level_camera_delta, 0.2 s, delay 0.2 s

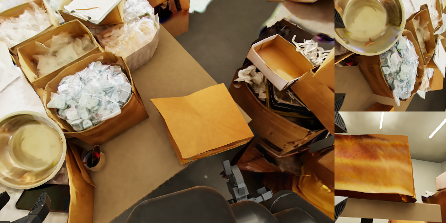R 185 809 140, -26 -37 89, -8 93 36, 94. L -378 484 18, -2 60 80, 100 0 3, 94. Camera 854, -7 91 41, 100 8 0

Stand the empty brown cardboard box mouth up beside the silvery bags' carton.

R496503501500501503500
